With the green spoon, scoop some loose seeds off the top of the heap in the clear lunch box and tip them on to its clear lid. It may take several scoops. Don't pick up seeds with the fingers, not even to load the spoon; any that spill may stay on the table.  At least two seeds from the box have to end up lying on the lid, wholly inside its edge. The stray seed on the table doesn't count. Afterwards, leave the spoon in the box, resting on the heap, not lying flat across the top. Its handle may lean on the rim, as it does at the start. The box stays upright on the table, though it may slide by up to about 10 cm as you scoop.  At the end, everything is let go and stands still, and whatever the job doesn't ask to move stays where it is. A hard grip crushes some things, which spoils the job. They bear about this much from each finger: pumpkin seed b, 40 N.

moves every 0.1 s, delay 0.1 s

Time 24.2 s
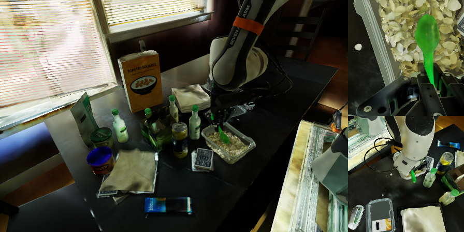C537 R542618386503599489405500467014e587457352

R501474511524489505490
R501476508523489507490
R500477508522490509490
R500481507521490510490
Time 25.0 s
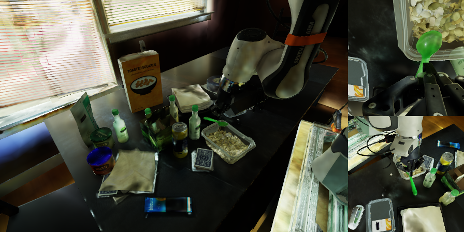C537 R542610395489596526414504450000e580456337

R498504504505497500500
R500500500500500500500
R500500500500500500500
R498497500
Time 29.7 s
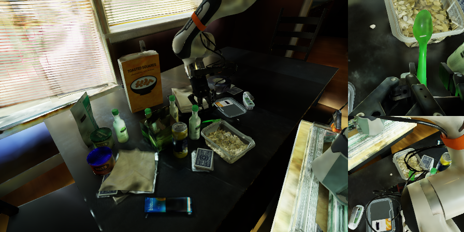C537 R535615407524573437407498463038e577486381

R508529483503503499500
R506522484503502499500
R505516486503502499500
R503510491503502499500
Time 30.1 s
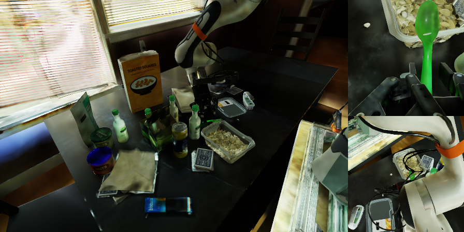C537 R537623403524573435407498464038e576488382

R502506495504502499500
R501505497504502500493
R501504497504502499493
R502504497503502499492
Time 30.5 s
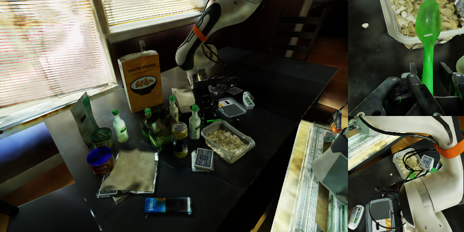C537 R537624402523573435407498464033e576488382

R502503496503502499500
R502502497503501499470
R502500497502501499472
R501497498502500500475
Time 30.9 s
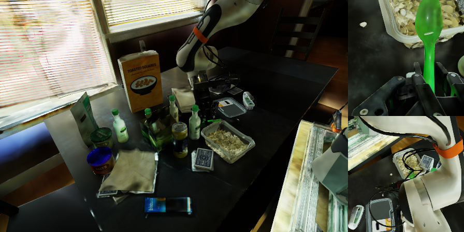C537 R537626401523574436406499466021e576488382

R501496499501500500484
R501496500501500500484
R501497500500500500484
hold
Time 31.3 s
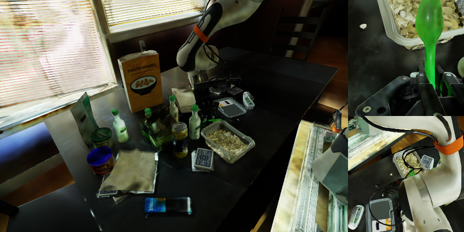C537 R537625401523574437406500466016e576487382

hold
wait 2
R499496505508500502490
R498489509515499505490
R498481509521499506490
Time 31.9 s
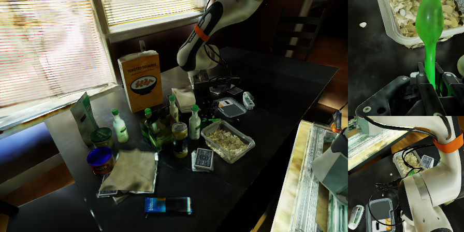C537 R537625402521577440406500466016e577485380

R500473507524499507490
R503469505526499506490
R506468504527499506490
R508469502527498506490
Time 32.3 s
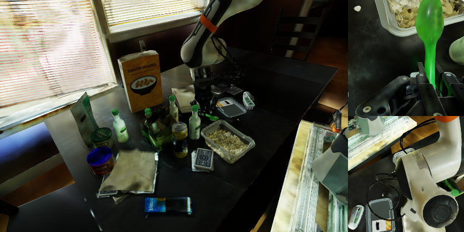C537 R534620406513590459405499468016e580473372

R509469501527498506490
R509470499526498506490
R508470499526498506490
R507477497518498504490
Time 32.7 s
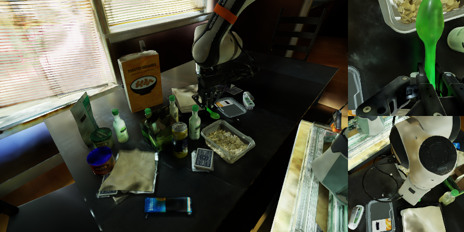C537 R534613408506599486405501468016e585462360

R505484496511498502490
R504491498505498500490
R502496503503498499490
R501498504502497499490
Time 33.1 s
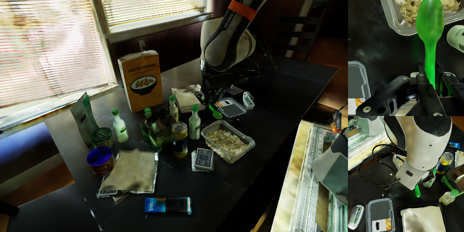C537 R535608406503600497405501469016e588457353

R500499505502497499490
R499499503
R499499502
R499499501
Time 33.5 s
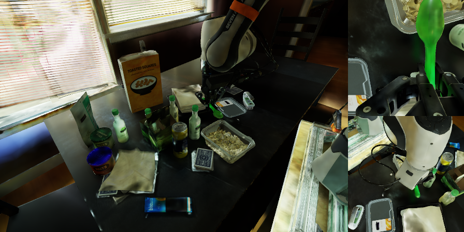C537 R536608407503600498406503467016e589456353

R498499501
R498500501
hold
hold
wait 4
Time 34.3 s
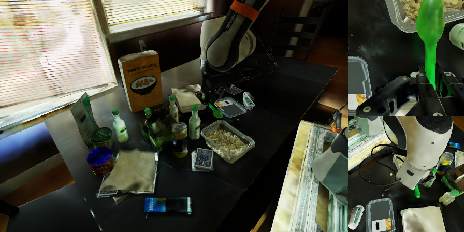C537 R536608407503600499406503466016e589456353

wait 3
R503498491504501506490
R507495482509502512490
R513496469514502516490
R521495457515502518490
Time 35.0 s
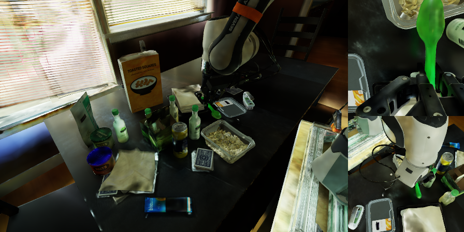C537 R534608407497600505406498467016e589456352

R525500450514501515490
R526504451512500512490
R521505461509500507490
R516510471506500504490
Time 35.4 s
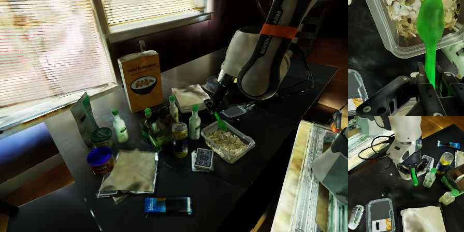C537 R539610394482597518406489466016e588454347

R513514482504501502490
R512517490503502501490
R512518494503502500490
R510514497502502500490
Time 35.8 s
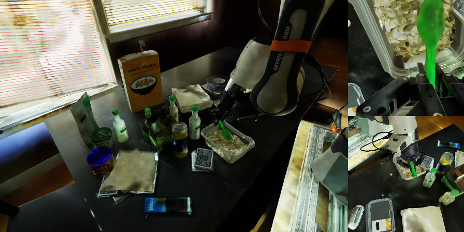C537 R541613387479595521407487465016e584456345

R508513499
R507512501500502499490
R505511501
R504512503
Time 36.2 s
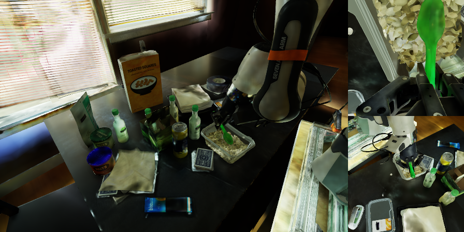C537 R542616386479595522407487466016e579459347

R502512504499501500490
R502513505
R502510505
R502507505
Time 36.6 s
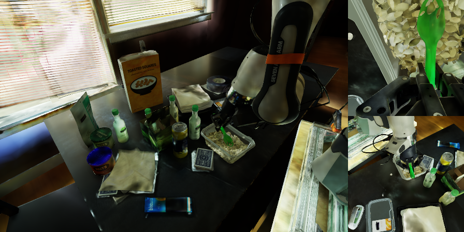C537 R543619385480596521406488467016e577460348

R502505504
R501503504
R501503504
R502502503
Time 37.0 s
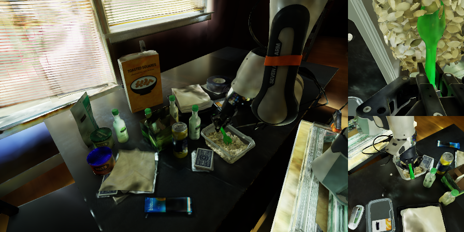C537 R543620386480596521406488467016e577461350

R502502502
R501501501
hold
hold
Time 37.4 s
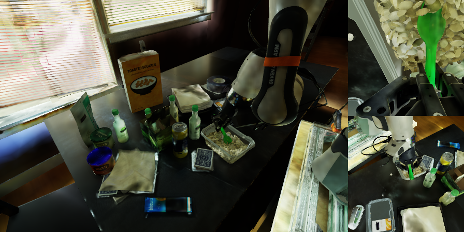C537 R543620386480596521406487468016e576462351

hold
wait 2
R501500500500499499514
R501500500500499499512
R501500500500500499512
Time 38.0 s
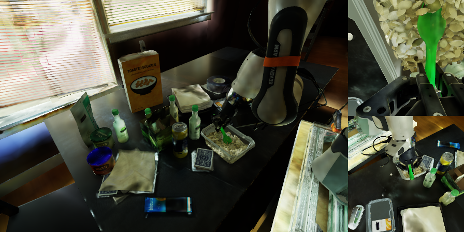C537 R543620386480596521406487467019e576462351

R501500500
R501500500
R501500500
R501500500
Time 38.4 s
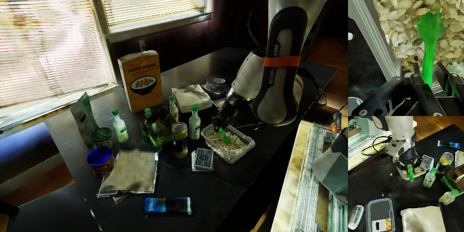C537 R543620386480596521406487467028e576462351

R501500500
R501500500
R501500500
R500499501
R502488498
R505476495
R503466500494500498505
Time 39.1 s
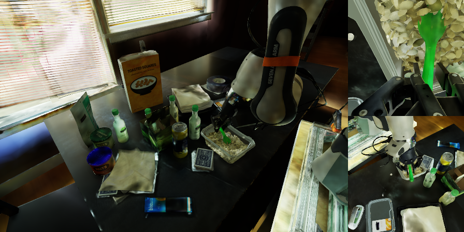C537 R543620387481596521406488467028e578461350

R501459504487500495505
R498460513481500493508
R497462523478501491500e573480509
R497468529475500489505e554490516
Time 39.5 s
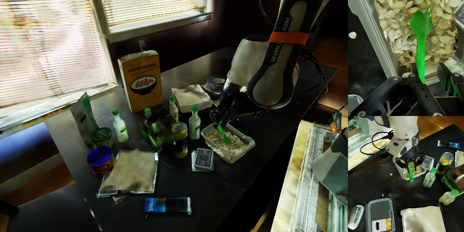C537 R542614386485598510406489468035e590454348

R493472533471499487500e538500526
R489474535468499487500e526509537
R483475535467499488500e515518549
R478480533468499490500
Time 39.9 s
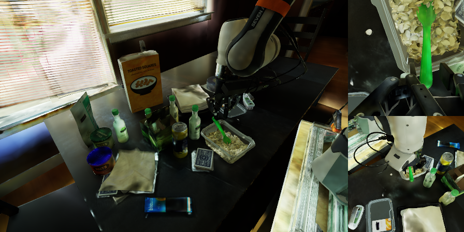C537 R544607392500599488405496470038e600453352

R476491528470499492500
R477500524471500492506
R480505524472500492506
R484507528474499491506
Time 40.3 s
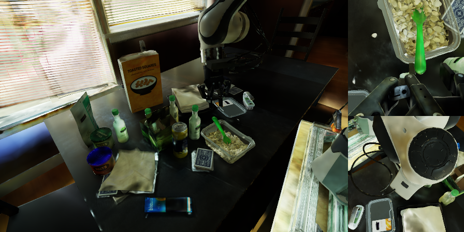C537 R540599399511591460405498469042e600460365

R487508530477499491500
R489510528482499492500
R492516520489499494500
R496519514495499496500
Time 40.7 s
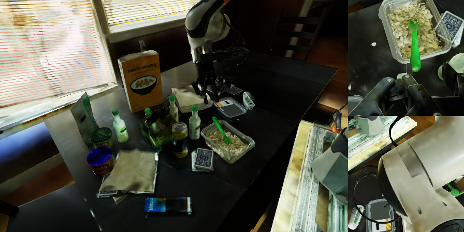C537 R537598404518578439405497469046e597472380

R500520508499499496500
R503518506500499496500
R504517505501499496500
R505517506501500496500
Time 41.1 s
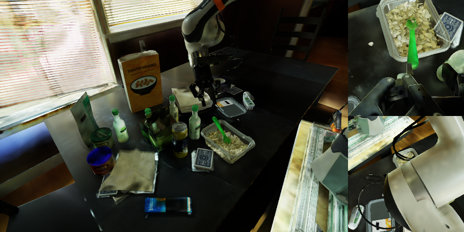C537 R535601404519574436405497468046e595478385

R505515507502500497500
R505513508502500497500
R505511509503500497500
R504510509503500497500
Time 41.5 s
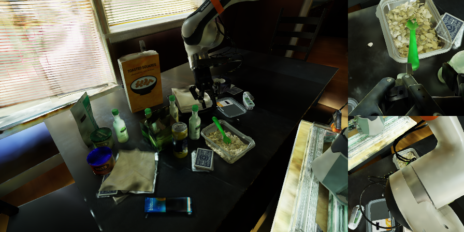C537 R535603403520573435405497468046e595479385

R504509509503500497500
R504509509503500497500
R502508507502501498500
R501507505
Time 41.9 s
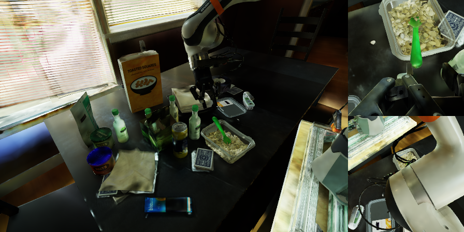C537 R536604404521574436406498467046e595480386

R499505503
R499502501
R498501501
R499500500
